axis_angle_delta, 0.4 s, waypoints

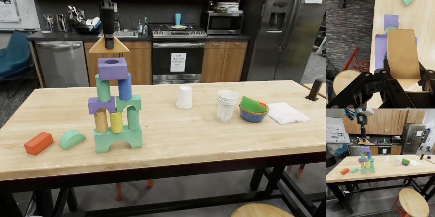R 505 -285 355, -3 1 -100, 94 33 -2, 38. Camera -56 -476 487, 87 7 -50, 9 -100 3

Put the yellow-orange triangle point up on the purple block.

position: -0.3 -0.4 -0.8; rotation: -0.30 -0.95 0.03 1.6; gripper: 0.0
